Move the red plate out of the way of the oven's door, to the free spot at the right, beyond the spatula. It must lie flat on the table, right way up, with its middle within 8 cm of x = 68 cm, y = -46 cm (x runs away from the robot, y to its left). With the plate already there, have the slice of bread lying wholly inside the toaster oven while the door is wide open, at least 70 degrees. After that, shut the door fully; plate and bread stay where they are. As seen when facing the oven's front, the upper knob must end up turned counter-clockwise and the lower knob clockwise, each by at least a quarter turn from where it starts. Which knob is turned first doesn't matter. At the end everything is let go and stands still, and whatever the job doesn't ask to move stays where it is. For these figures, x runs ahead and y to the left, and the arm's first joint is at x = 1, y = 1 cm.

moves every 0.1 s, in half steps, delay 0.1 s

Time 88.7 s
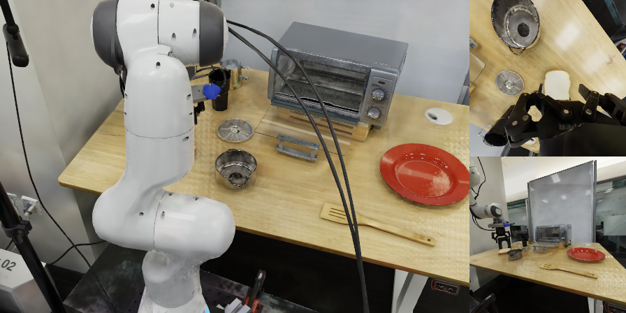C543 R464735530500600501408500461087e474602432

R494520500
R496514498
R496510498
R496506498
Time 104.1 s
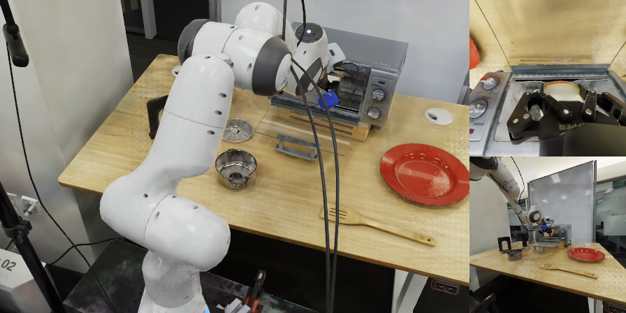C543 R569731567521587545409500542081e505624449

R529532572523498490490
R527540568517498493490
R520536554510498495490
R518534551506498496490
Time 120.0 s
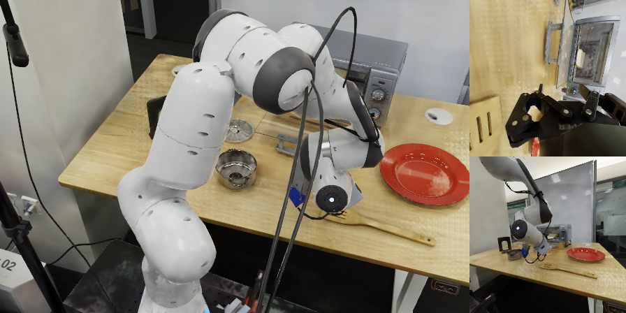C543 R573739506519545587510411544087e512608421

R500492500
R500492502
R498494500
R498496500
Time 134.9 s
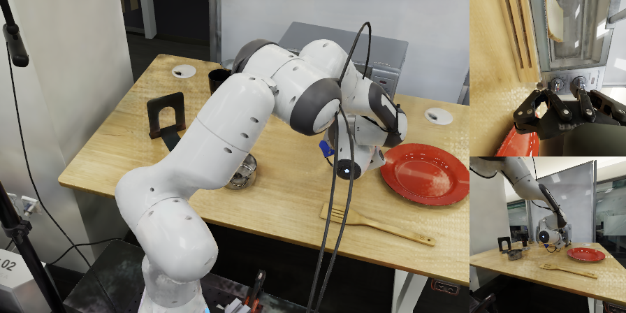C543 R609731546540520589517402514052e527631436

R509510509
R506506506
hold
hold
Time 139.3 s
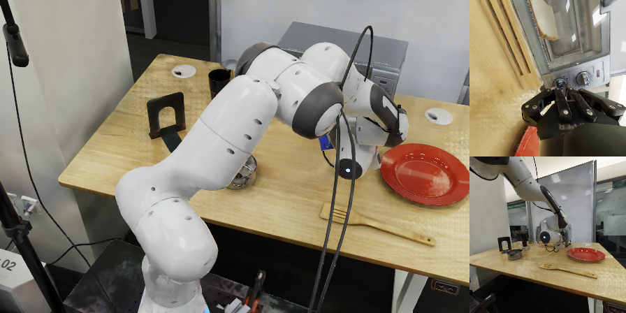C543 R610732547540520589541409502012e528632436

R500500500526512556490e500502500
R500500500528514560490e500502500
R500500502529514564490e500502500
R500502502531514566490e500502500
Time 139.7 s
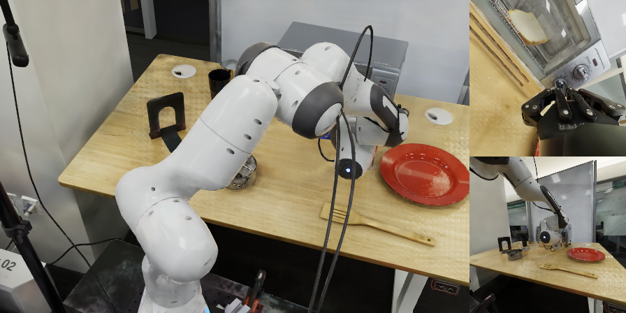C543 R610732547540520589565426487012e528632436

R500502502531514568490e500502500
R498502502531514568490e500502500
R498502502531514570490e500502500
R498504502531514570490e500502500
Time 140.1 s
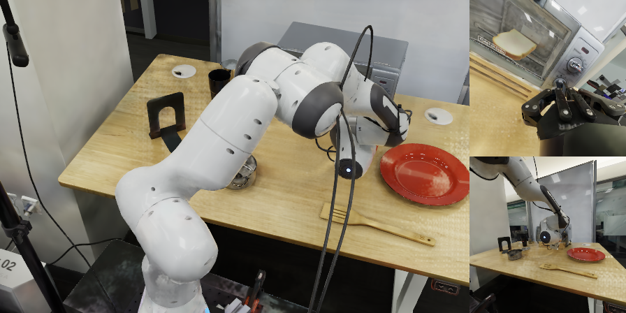C543 R610732547541520589583451473011e528632436

R496504502531514568490e500502500
R496504502529514566490e500502500
R496504502529514564490e500502500
R496504504528514562490e500502500
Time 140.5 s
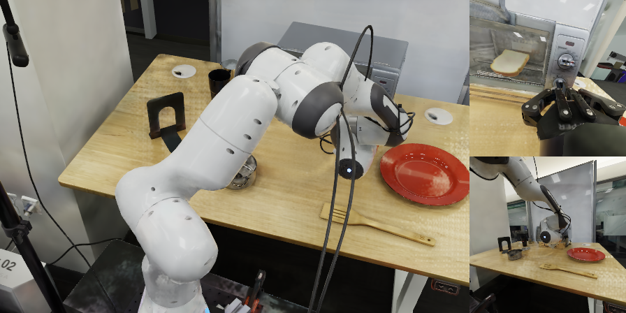C543 R611732546540520589591490461012e528632436

R494504504526512558490e500502500
R494504504524510554490e500502502
R494504504521510548490e500502502
R494504504519508541490e500502502
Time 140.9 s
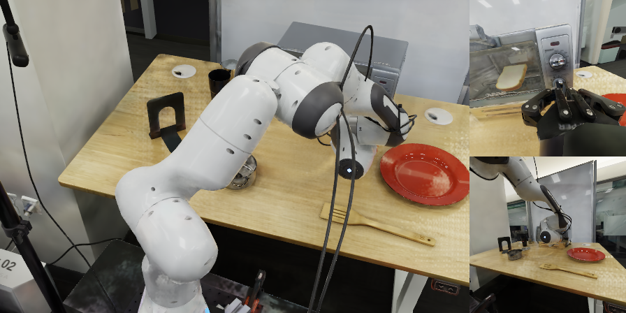C543 R611732546541520589587520456012e528632436

R494504504515506535490e500502502
R492504505512506529490e500502502
R492504505509504521490e500502502
R492504505505502512490e500502502
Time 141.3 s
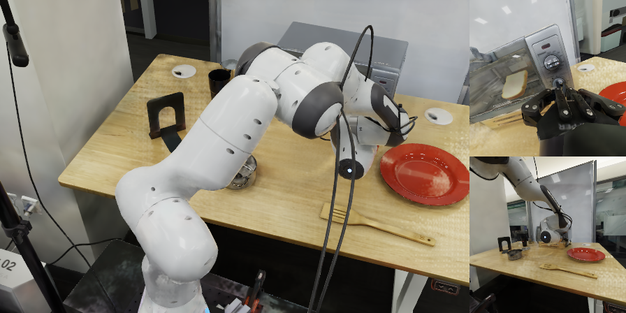C543 R611732546540520589582534455012e528632436

R492504505503500508490
R492504505
R492504505
R492504505
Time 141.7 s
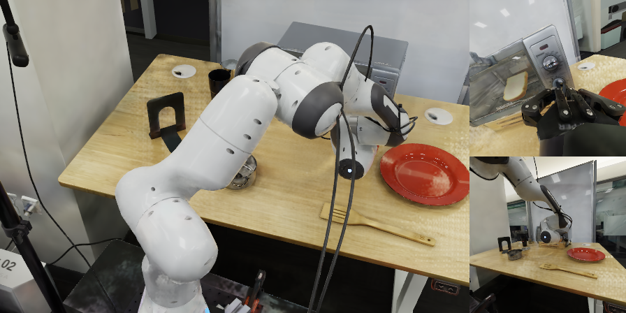C543 R611732546540520589581538455012e528632436

R492504505
R492504505
R492504505
R492504505
R492504505500500502540
R492504505500500502540
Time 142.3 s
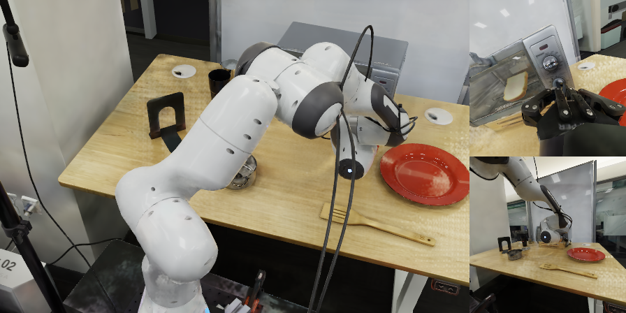C543 R611732546540520589581538455012e528632436

R492504505500500502540
R496502504500500502531
R500500502500500500522
R502500500500500500514
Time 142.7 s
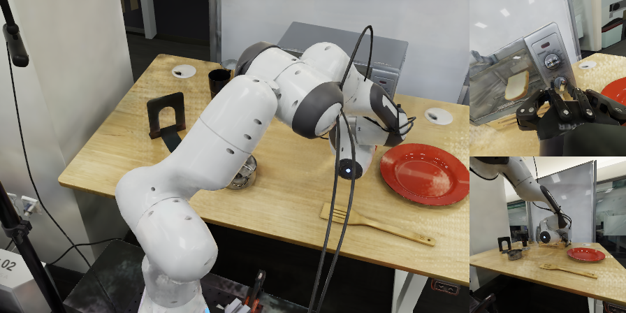C543 R610732547540520589581539455042e528632436

R504500500500500500505
hold
hold
hold
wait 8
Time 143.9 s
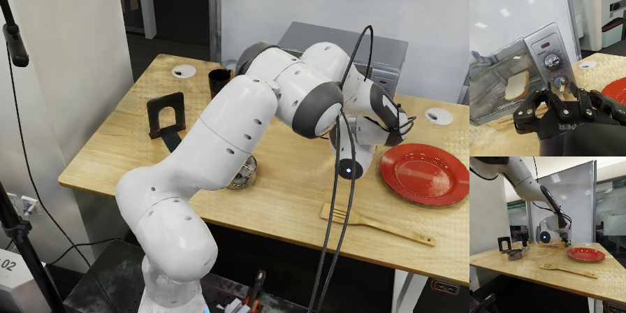C543 R610732547540520589581539455052e528632436

hold
R489496479
R479492456
R477476452497498490500
R475456454492496477500
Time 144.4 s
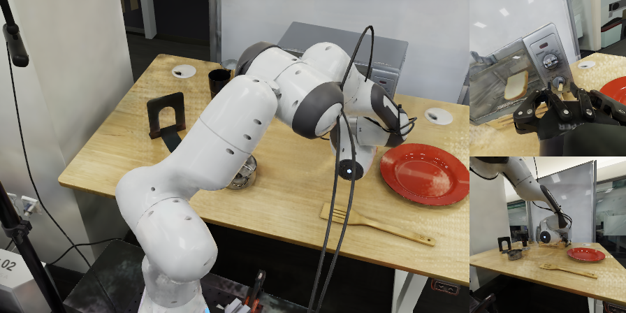C543 R610733545540521589580539455052e528631435

R478436472489492465500
R479428488487490459500
R480428497485490457500
R482434503483490457500
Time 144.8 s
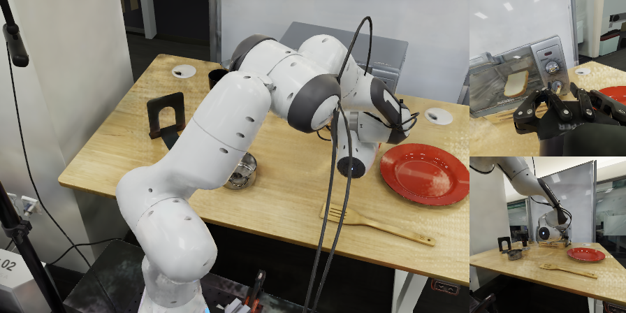C543 R610725542541520589586525455052e525626433

R482446503483490461500
R484454503485492465500
R484472499488494475500
R482486495493496483500
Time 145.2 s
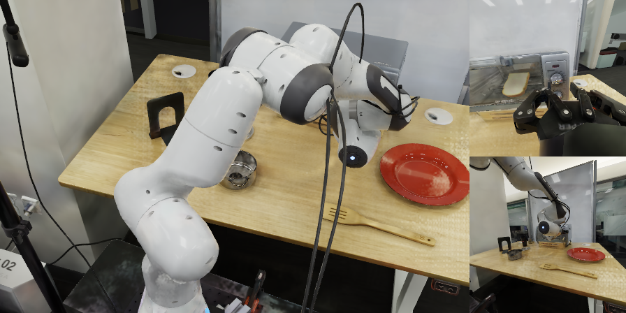C543 R610717543541519589590507457052e522622433

R482496493495498490500
R482502493496498494500
R484500493496498494500
R484498495498498494500
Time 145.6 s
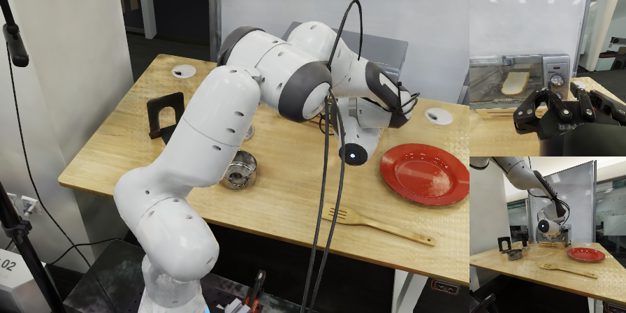C543 R610716543541519589591502458052e521621433

R486496497
R490494497
R494494500
R498496498
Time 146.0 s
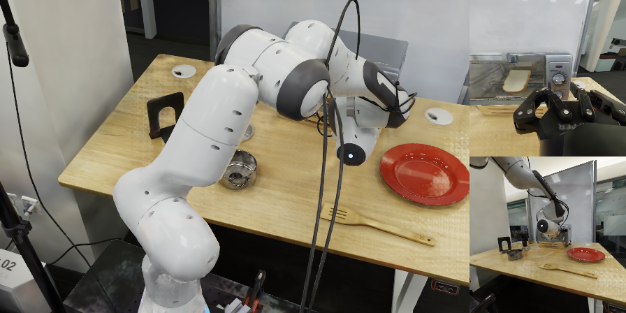C543 R608716543540520589591500459052e520620433

R502498500
hold
R504500500
hold
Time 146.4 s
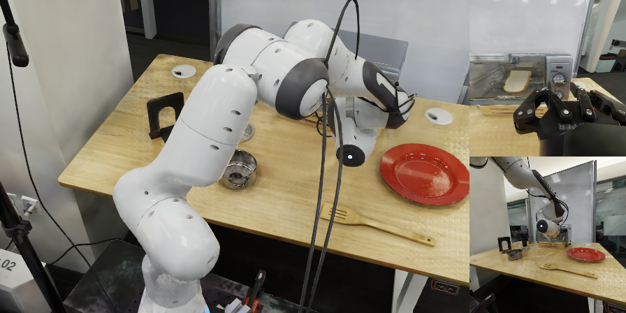C543 R608716542540519590591500459052e520620432

hold
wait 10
R509504513
R515506521
R516506523
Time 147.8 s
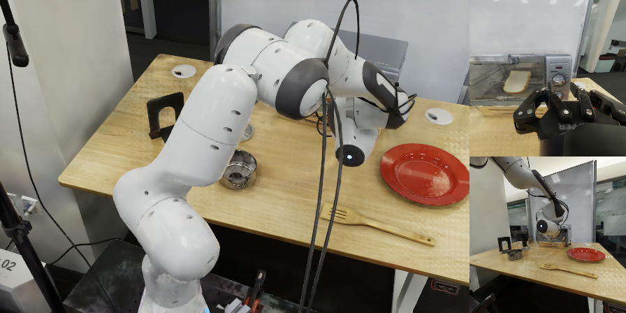C543 R608715542541519589591500459052e520620432

R518508529
R518510531
R516510533
R514510527
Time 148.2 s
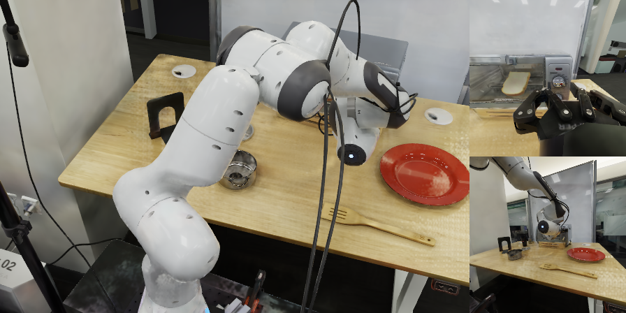C543 R609716545540517590591500459052e521622434

R514510525
R516510525
R516512525
R514510523496502504500
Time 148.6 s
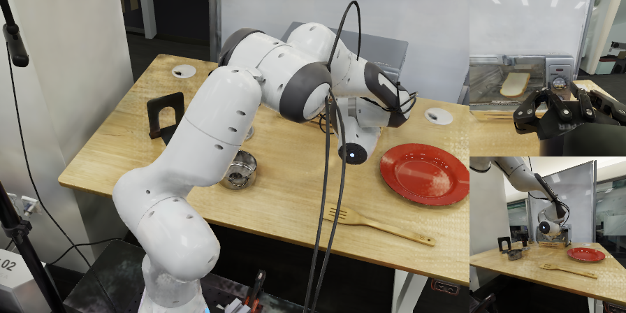C543 R610716547540517590591499459052e522624435

R511510519496502504500
R509510515496502504500
R509508513496502504500
R507508511
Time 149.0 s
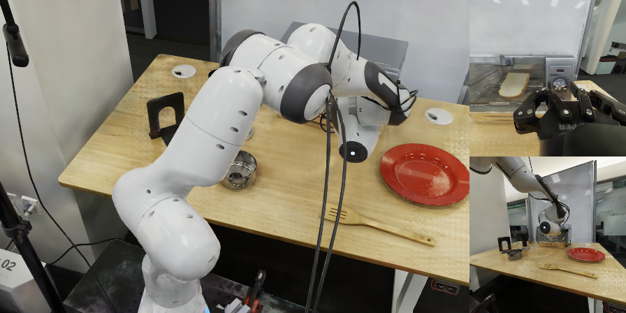C543 R611716548540517590591499459052e522625435

R507508509
R505506508
R504504506
R504502504
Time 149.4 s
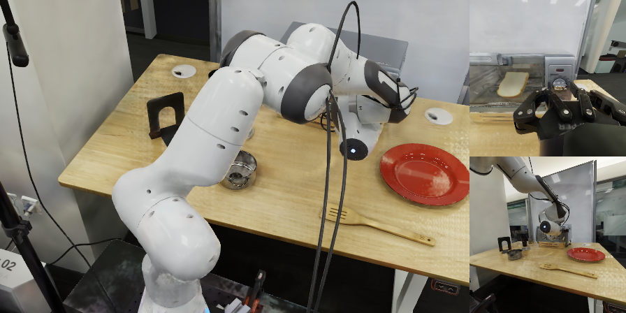C543 R612717549541519589591499459052e522625436

hold
hold
hold
R498500498500498500460
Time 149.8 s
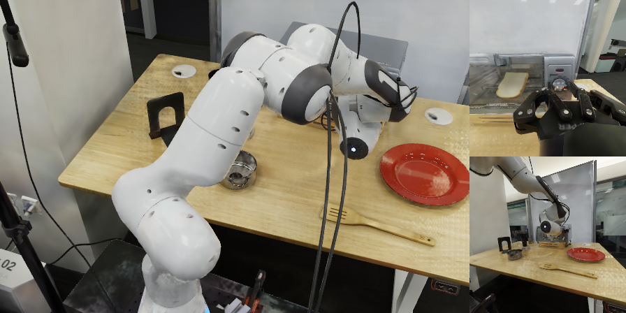C543 R612717550541519589591500458052e522626437

R498500498500498500460
R498500498500498500460
R498500498500498500460
R498500498500498500467
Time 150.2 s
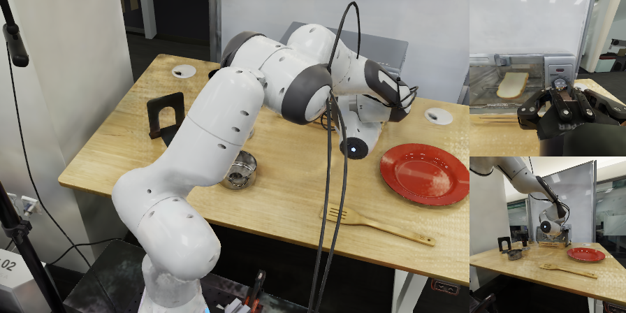C543 R612717550541519589591500458033e522626437

R498500498500498500467
R498500498500498500467
hold
hold
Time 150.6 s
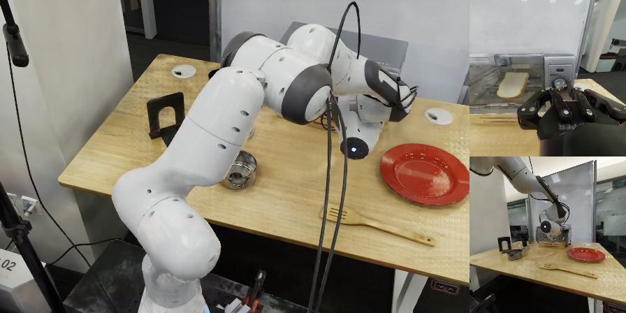C543 R612717550541519589591500459033e522626437

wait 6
Re500498498
R498500498498500494490e500498498
R498500498495498488490e500498498
R498500498491496479490e500498498
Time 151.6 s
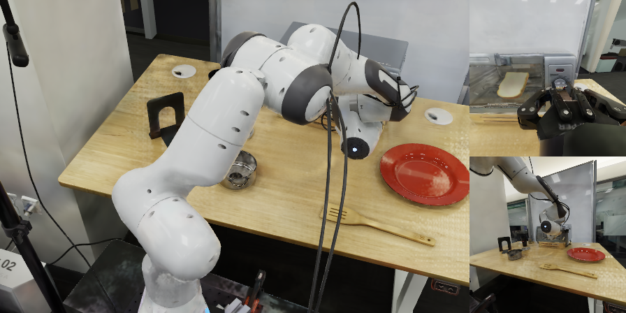C543 R612717550540520589591500459033e522626436

R498500498486494469490e500498498
R498500498483492461490e500498498
R500498498481492455490e500498498
R500498498478490448490e500498498
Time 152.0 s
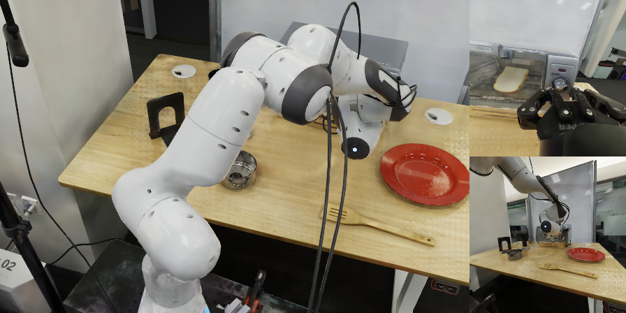C543 R612717550540520590591482463033e522626436

R500498498476488444490e500498498
R500498498474488440490e500498498
R500498498473488436490e500498500
R500498498471486432490e500498500
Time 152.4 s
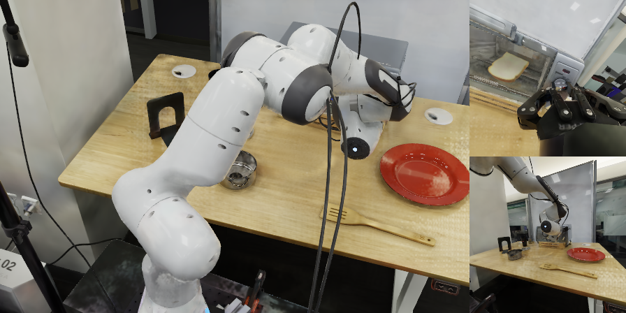C543 R612717550540520590586458471033e522626436

R500498498469486430490e500498500
R500498498469486428490e500498500
R500498498467486425490e500498500
R502498498467486425490e500498500
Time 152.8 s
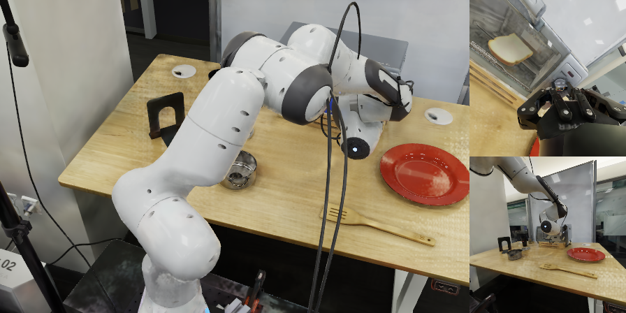C543 R612717550540520590565425488033e522626436

R502498498467486425490e500498500
R502498498469486428490e500500500
R502498498469486430490e500500500
R502498498471488432490e500500500
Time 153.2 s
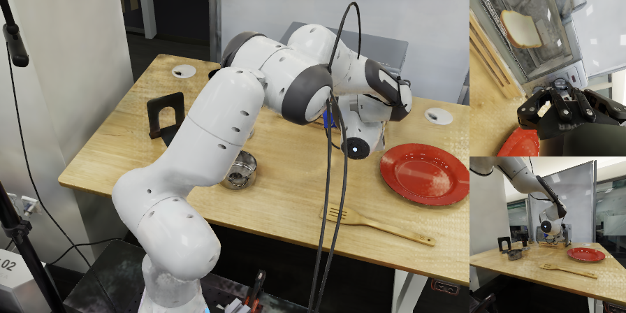C543 R612717550539520590540408503033e522626436

R502498498473488434490e500500500
R502498498474488438490e500500500
R502498498476490442490e500500500
R502498498478490448490e500500500
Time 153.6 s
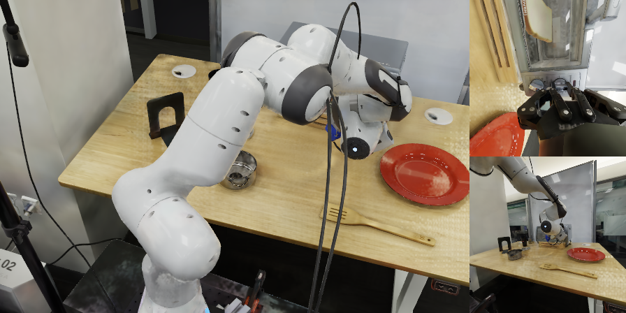C543 R612718550539520590507402519033e522626436

R504498498481492455490e500500500
R504498498485494461490e500500500
R504498498486496467490e500500500
R504496498492498475490e500500500
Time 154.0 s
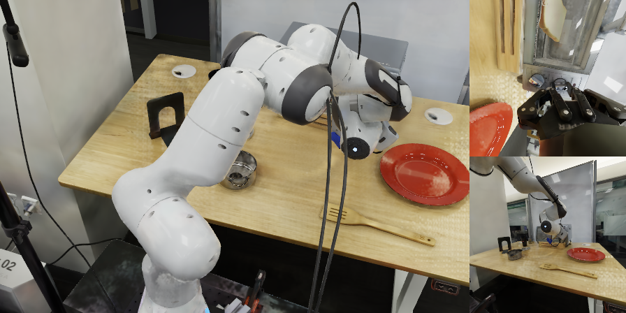C543 R612718550539520590490404526033e522626436

R504496498495498484490e500500500
R504496498497500490490
R504496500497500492490
R504496500499500492490
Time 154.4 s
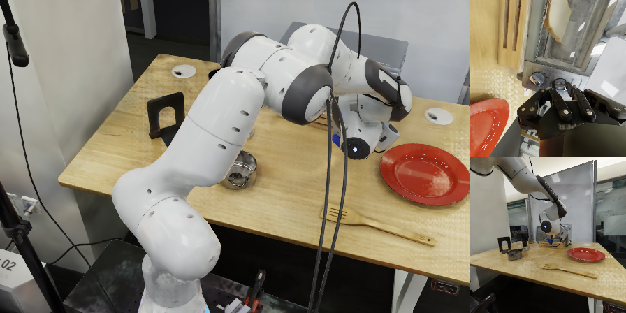C543 R612718550539520590485405528033e522626436

R504496500499500492490
R504496500498502494490
R504496500
R504496500
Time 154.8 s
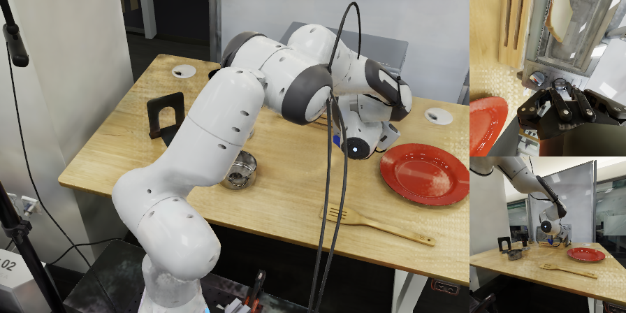C543 R612718550539520590481406529033e522626436

R504496500
R504496500502502500519
R504496500502502500519
R504496500502502500519
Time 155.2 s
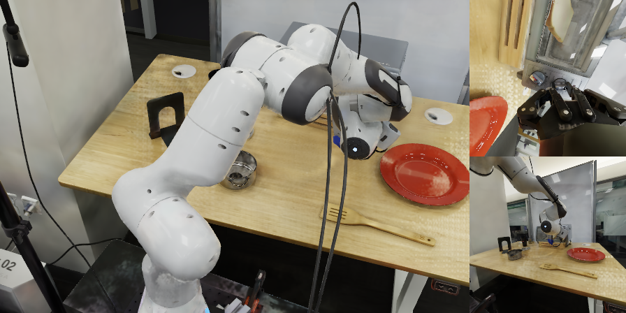C543 R612718550539520590481406529035e522626436

R502498500502502500513
hold
hold
R496500502
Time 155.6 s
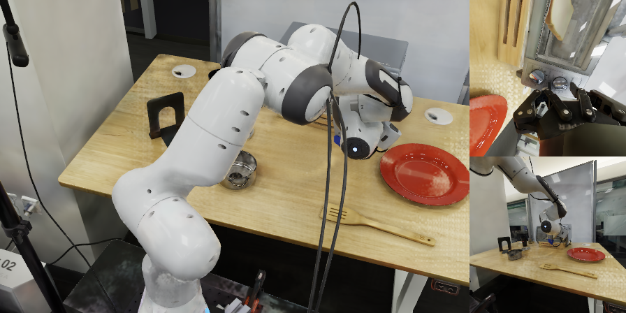C543 R613717550540520589481406529051e523626436

R496502502
R496502502
R496502502
R496502500
hold
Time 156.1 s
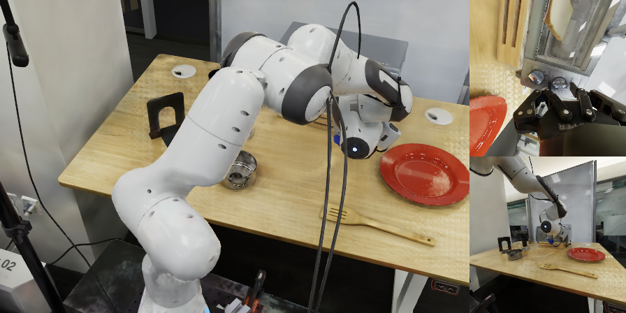C543 R612717550540519590481406529051e522626437

hold
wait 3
R489498479
R481492462
R470482438
